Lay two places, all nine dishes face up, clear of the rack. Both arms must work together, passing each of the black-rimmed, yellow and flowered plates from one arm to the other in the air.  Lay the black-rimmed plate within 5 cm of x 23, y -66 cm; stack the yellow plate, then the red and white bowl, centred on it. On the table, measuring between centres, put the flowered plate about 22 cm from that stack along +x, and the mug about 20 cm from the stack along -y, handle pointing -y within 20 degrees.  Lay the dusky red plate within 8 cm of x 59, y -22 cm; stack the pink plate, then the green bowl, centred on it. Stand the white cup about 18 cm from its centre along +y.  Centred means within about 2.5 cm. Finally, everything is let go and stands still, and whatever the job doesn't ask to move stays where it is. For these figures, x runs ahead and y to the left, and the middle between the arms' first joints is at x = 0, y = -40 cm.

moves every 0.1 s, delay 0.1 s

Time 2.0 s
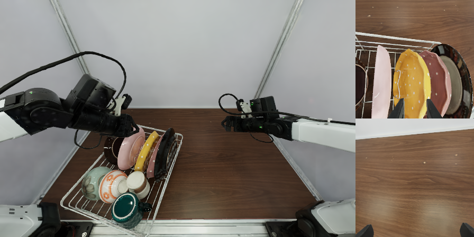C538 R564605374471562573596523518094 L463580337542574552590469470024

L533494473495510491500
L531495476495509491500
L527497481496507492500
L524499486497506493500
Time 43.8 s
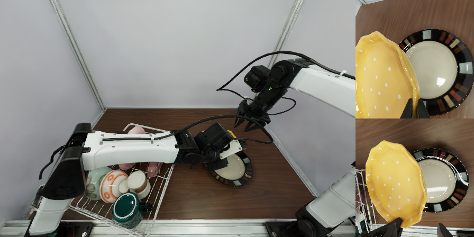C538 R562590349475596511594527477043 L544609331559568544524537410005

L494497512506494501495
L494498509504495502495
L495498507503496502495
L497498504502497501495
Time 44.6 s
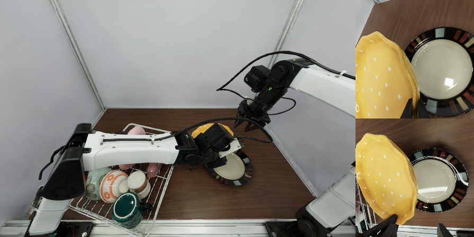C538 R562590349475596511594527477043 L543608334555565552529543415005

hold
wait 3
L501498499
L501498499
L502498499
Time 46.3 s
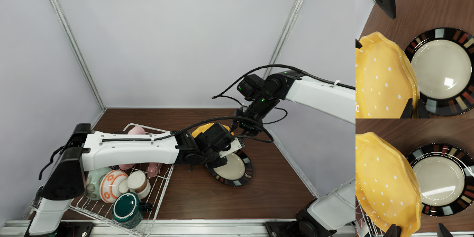C538 R558597347477596515589527464043 L543607334555565552529543414005

R496518501501503500500
R497516500
R498510500
R498510499
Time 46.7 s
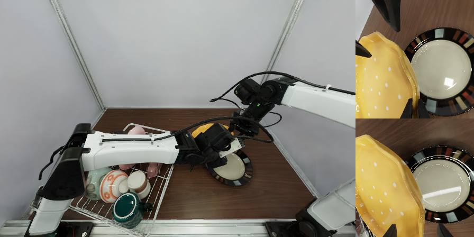C538 R556601348477596517589527463043 L543607334556565551529543414005

R498512498
R498515496
R499516496
R499513496
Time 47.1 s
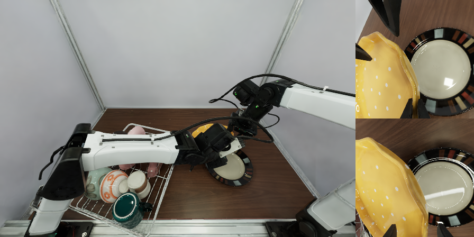C538 R556602349477596518589528463043 L543607334556565551528543414005

R500510497498502499470
R500509496498502499470
R500509495498502499479
R498508495
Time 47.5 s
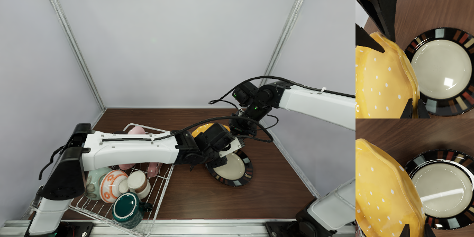C538 R556604349478596519589527463015 L543607334555565552529543414005

R498508495
R498506496
R499503497
R499501498499501501486
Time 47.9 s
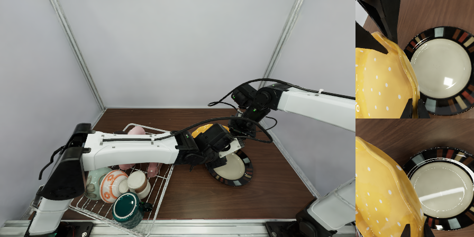C538 R556605349479596518589527462013 L543608334555566551529543414005

R499500498499500501486
R498499499500500502494 L501499499
R497498499500500502495 L502498499
R497498499500499502495 L502498499
R498497499500500502495 L502498499
R498497499 L502498499
R498498499 L502498499
R498498499 L502498499
R498498499 L502498500
R498498499 L502498499
R498498499 L502498500
R498498499 L502498500
R498498499 L502498500
R498498500 L502498500
R498498500 L502498500
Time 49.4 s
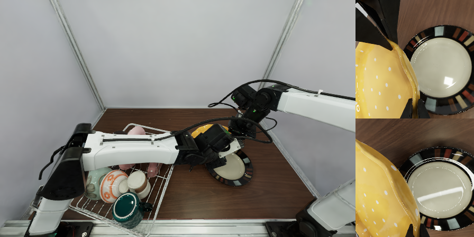C538 R557606348480596517588526461005 L542608334555566551528543414005

R498498500 L501498500
R498498500 L501498500
R498498500 L501498500
R498498500 L501498500500500499527
R498498500 L501498500500500499527
R498498500 L500499500499500500523
R503497504503499498495 L490514498496499506500
R505497507504500496495 L484524497495499510500
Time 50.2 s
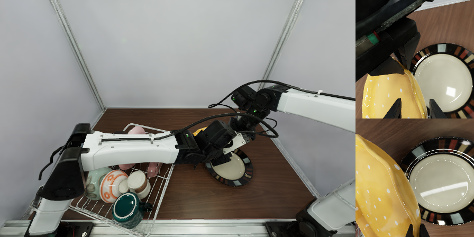C538 R555606346475596514587528460005 L547602335562558553531544416031

R505497507504500496495 L484525496495499510500
R505497507504500496495 L479518492495499510500
R504497507504499497495 L474510488495499510500
R502497506503499498495 L465499489493498508500
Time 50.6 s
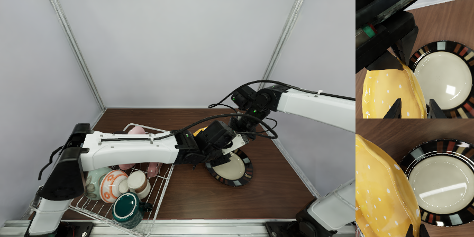C538 R556607347478596515588526460005 L545604334559561552530544415031

R501497505 L461485491492498506500
R499496504 L457482499488497504500
R499496503 L455486509484496504500
R498497503 L458499513483496506500
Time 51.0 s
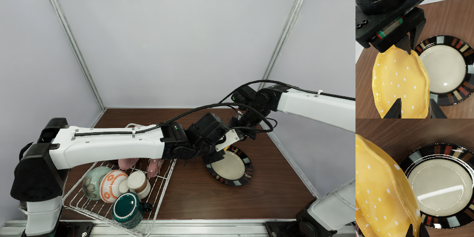C538 R556606348479596516588526461005 L537594332560562551531540414031

R502501500500499502495 L455509517480495507495
R506504498499498503495 L456510514479496507495
R509507497499497505495 L456503511478496505500
R511509495498497506495 L454494509477496502500
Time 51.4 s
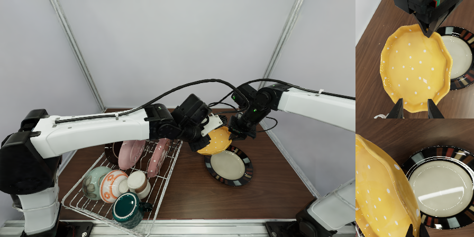C538 R556606348478596517589527464005 L524592340555571544536527411026

R513511493498497507495 L453488508477495500500
R511510491498496508495 L454489505477495500500
R510510491499495509495 L454491501476495500500
R509510490499495510495 L454493498476495500500
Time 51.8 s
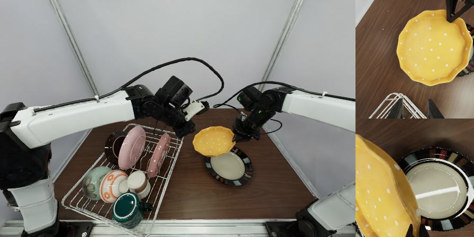C538 R561608348475596515589528464005 L513586346555575538543514411026

R509511491499495511495 L455496495476496500500
R509512490499495511495 L453495494476495499500
R509513489500495512495 L453494493475495498500
R508512489500495512495 L456495491476495498500
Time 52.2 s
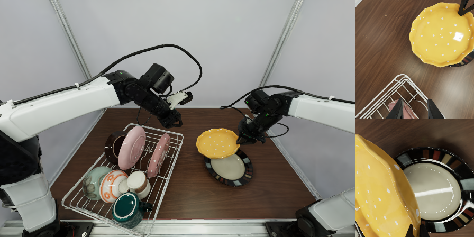C538 R566611346470594514589533467005 L500582350555579529550498413026

R508513488500495513495 L456496490476494497500
R507513488500495514495 L455497488475494496500
R505513488500495514495 L459499487476495496500
R505514486501495514495 L456502487475494495500
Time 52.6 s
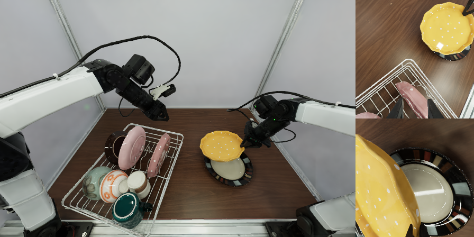C538 R571615345465592514587538470005 L487577352557579522556482419026

R504514485501495514495 L456506486474493495500
R502512485501495514495 L461510485475494496500
R502512485501495514495 L459513486475493495500
R502513485502495515495 L459515486474493493500
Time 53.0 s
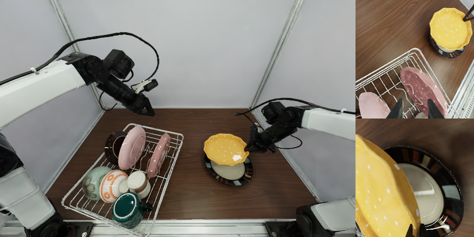C538 R575619343460590515586543472005 L474574354561578518562468428026

R501512485501496515495 L462516486475494493500
R500512483501497514495 L461516488476493491500
R497510484502497514495 L463518488477493490500
R495509483502497515495 L465519486478493490500
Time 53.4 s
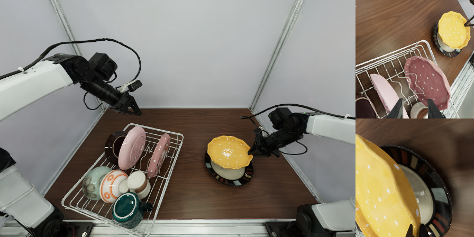C538 R580623341456588518584548476005 L459577355565575513567453442026

R495509483501497515495 L464520488480493488500
R495510483501497515495 L465520488482493487500
R495510483501497515495 L465522488483493486500
R491507484500497515495 L466522489486492485500
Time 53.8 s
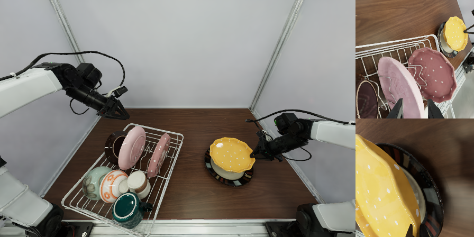C538 R583626339453586520583551478005 L447581355568572512569442456026

R488503486499498514495 L468522490488492484500
R485500488499498513495 L468522489489492483500
R485499488498498513495 L481514491492495486500
R485500486497499512495 L481515490493495485500
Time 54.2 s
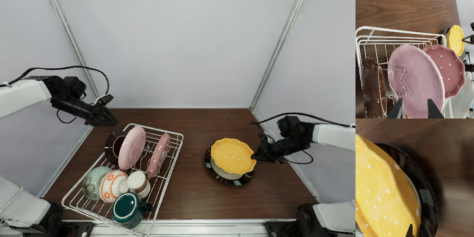C538 R584627339451584522582553480005 L434588355573566516568433470026

R486501486496499512495 L482516488494494485500
R487500487496499512495 L479518485494493484500
R488497491497499510495 L481515488494493486500
R490495495498499508495 L488511489496495486500
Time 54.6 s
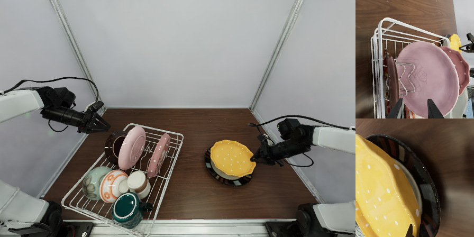C538 R582628337447583521580556480005 L425594353576561522565427478026

R491496496498499507495 L493509489496497487500
R493498496498499505495 L495509487496497487500
R496499496498500503495 L495507488496497488500
R498501497 L497506488496497488500
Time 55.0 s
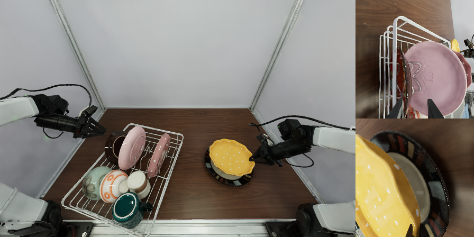C538 R580626336442579520577561480005 L421597352578557526562424481026

R500502498 L499504489496498489500
R501501499 L500504489496498489500
L500504490495498489500
L500504489495498489500
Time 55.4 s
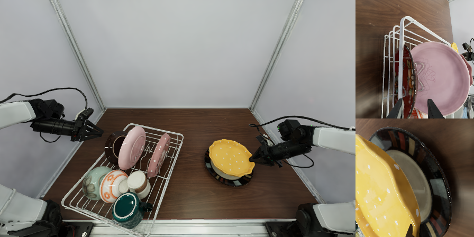C538 R580627336441579519576562480005 L418599351578554530560422483026

L502502490495499489500
L504501490495500490500
L507500491495501491500
L507500491495501491500
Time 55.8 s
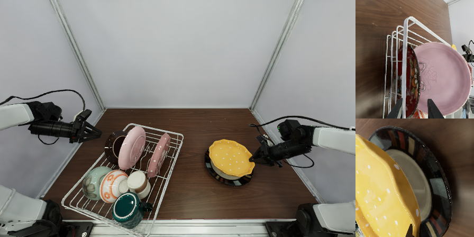C538 R580627335441579519576561480005 L417599351579553531560422483026

L507500491494501491500
L507500491494501491500
L506501491494501492500
L505502493494500493500
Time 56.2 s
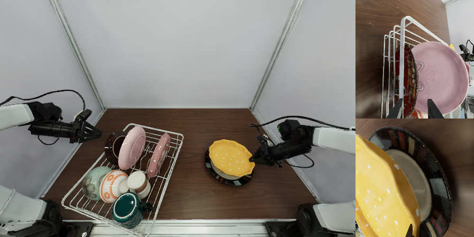C538 R580627335441579519576561480005 L418599350581550531557419483026

L503503495495500495500
L501503498496500497500
L500502500
hold
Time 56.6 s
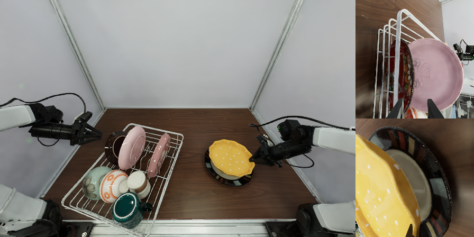C538 R580627335441579519576561480005 L419599349583548528552416487026

hold
L499499502
L499499502
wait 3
L499499501
hold
L508504505
L517508508
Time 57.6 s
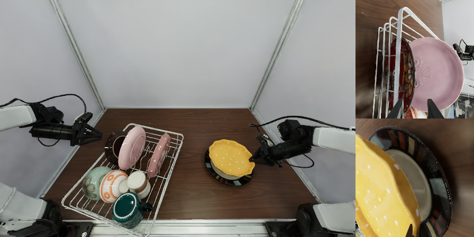C538 R580627335441579519576561479005 L419600349583548528552416487026

L523512510
L527515508
L522513508
L517510510501497500500
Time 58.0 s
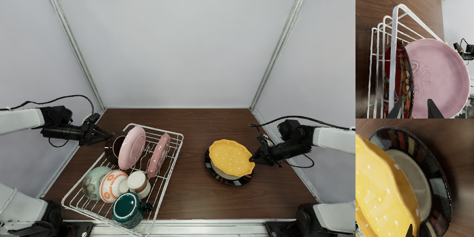C538 R580627335442579519576561479005 L426603351584547526551415487026

L513509509501497501500
L512508508
L508506505501498502485
L505505503501498502485
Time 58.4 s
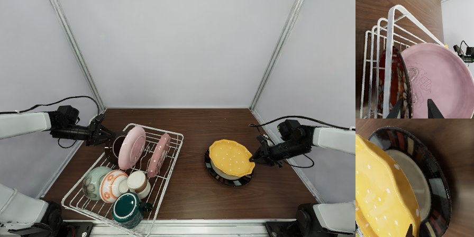C538 R580627335442579519576561479005 L430605353585546527551415487024

L501504501501498502490
L501503500
L501503499
L501503498
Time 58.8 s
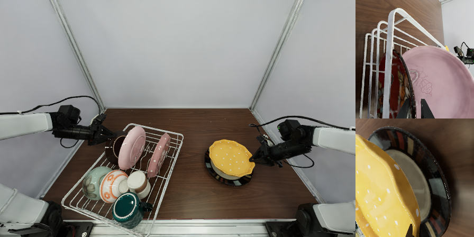C538 R580627335442579519576561479005 L430605354584546528551415487011

L501502498500500501488
L501501498500500501488
L501500499500500500494
L502500499500500500494
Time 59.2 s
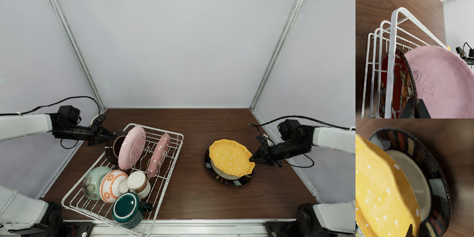C538 R580627336442579519576561479005 L430606354583548529553416487006

L502500499500500500494
R500509500 L501496499
R499517500501500499495 L500492500500501501494
R499523499 L499484500501501503494
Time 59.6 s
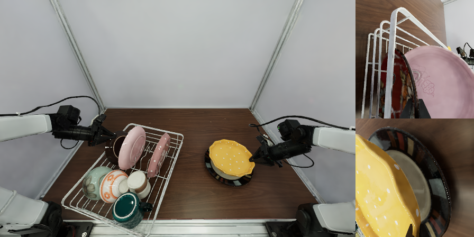C538 R580627336442579519576561479005 L430606354583548529553416487006

R499528498502501498495 L498477500501501505494
R498527495 L496466501502500505494
R498524496 L495456502503501504494
R498519498 L496447502504501504494
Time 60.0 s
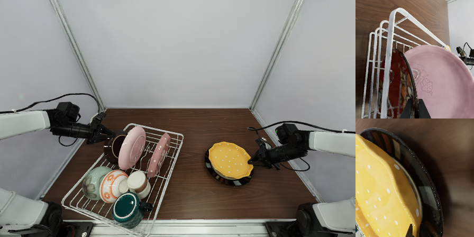C538 R580633336443580520577560478005 L430602354580552529557419488006

R498517499 L498443501504501504494
R497515497 L499451498503501503494
R497512496501499499514 L504453499502502505494
R497511494500499499508 L508454502501503507494
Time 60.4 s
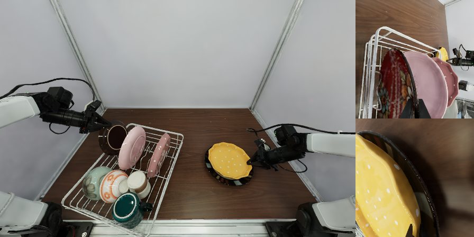C538 R581635337443579522577561479005 L429589355578555531561422486006

R497510493499499499506 L508461504501503507494
R498512490498499497505 L513464510502503509494
R498513489497499497507 L516473513500502512494
R498511490497499497505 L520474517500502515494
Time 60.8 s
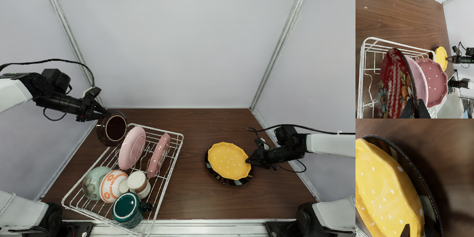C538 R579635338442578524576562481019 L434576357573562529568430479006

R504504490497500497500 L525471520503502516494
R510497492497500497500 L525472520505500516494
R513492492497501497500 L525475520506499516494
R513484493497500496500 L526477518507498516494
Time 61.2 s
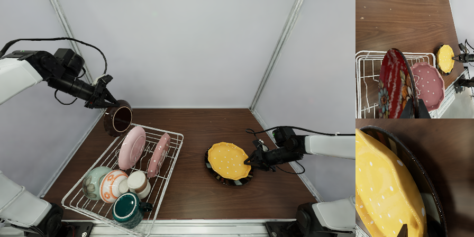C538 R579636337441578523576563481019 L443568361566569529575440472006

R514476498498500496500 L527477518509497516494
R513470502498498496500 L528477517511497515494
R512476502499498496500 L518483515509496512494
R506475504497498497500 L519485514510496511494
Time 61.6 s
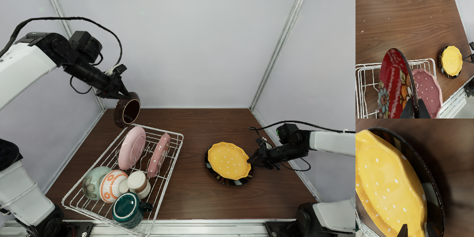C538 R581630336442579520576561479019 L455561364557575532581454464006

R500473505496497497500 L521486514511495511494
R497469509494497497500 L530483514514496511494
R498476507494498497500 L526484513513497508494
R496485501492498496524 L526489512513497508494
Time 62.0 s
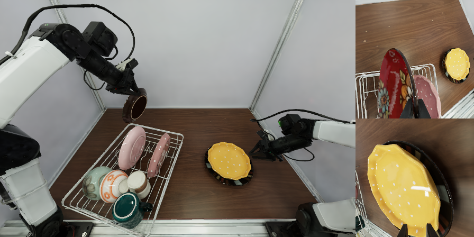C538 R581621341442579520577561481019 L465558365550578538585465459006

R496491496491499496524 L524492513514496508494
R495489498491499496517 L532492514516496509494
R498490501493500496500 L528492512514497506494
R499490502494500496500 L529494512515498506494
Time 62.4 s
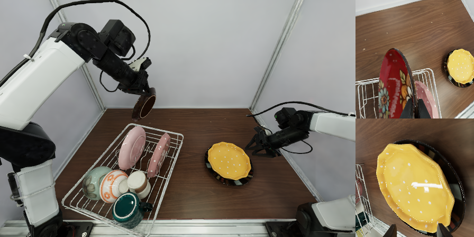C538 R578617342442580515577560481043 L476558364545578543586476454006

R498490501493500496500 L526498513515497506494
R496488502493500495500 L532497515518498506494
R498490502494500496500 L530495517516498504494
R498490501494500495500 L534496516517499503494
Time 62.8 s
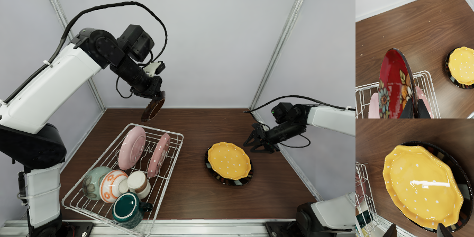C538 R575614344442580512578560480043 L486562361540579546585486450006

R497490500494500495500 L534494517518499502494
R495487502494500495500 L535494514520500503494
R496489501495500495500 L530493513518500502494
R497490500494500495500 L533499513518501503494
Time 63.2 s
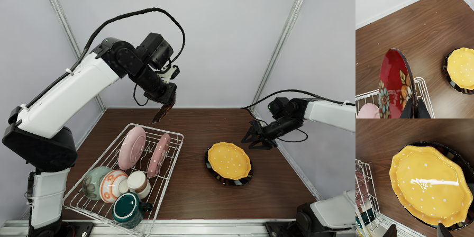C538 R572610345442581510579558480043 L496565359539577551583494445006

R497490500493500495500 L533502513518500503494
R495488501493500495500 L537505512519501504495
R497490500494500495500 L532502512517500503495
R497490498494500495500 L532504510516501503495
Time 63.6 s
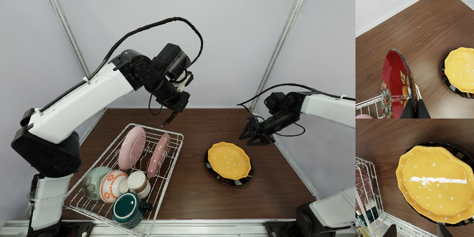C538 R569606347443582507579557479043 L508570356538574555579504439006

R497490497494500495500 L530505510517500503495
R495488499494500494500 L532507508518501504495
R497491499495500495500 L527504508516500502495
R496490498494500494500 L529507506516501502495
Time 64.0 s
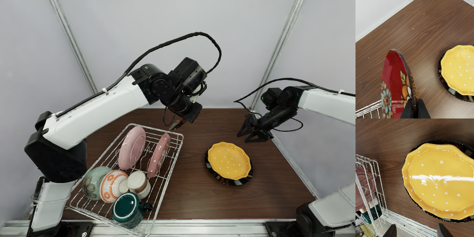C538 R566602347444582504580556479043 L517576352538572558575513435006

R496490497494500494500 L528509505516500503495
R494488498494500494500 L530512503518501504495
R497491497495500494500 L526505505516500502495
R498491496495500494500 L525510502516500503495
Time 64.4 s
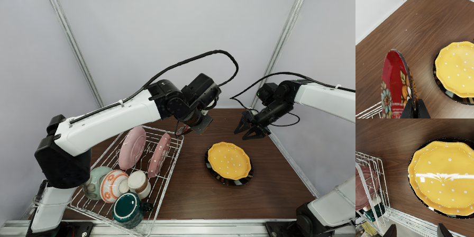C538 R563599348444583502581555479043 L524582348537571560571520432006

R497491496494500494500 L524510502516500503495
R495489497494500494500 L525513501517500503495
R497492497495500494500 L521508503515499502495
R498493495495500494500 L521510500516500502495
